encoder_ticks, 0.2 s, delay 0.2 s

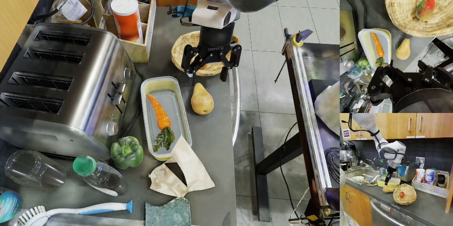R joints 3 -7 -11 -150 32 137 -145, 415 12 112, 1 39 -92, -94 -32 -15, 85. Camera 485 368 609, 4 -46 -89, -100 -8 0
2080,1973,1927,339,2416,3611,402,85

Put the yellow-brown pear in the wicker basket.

2116,2086,1945,342,2534,3712,328,84
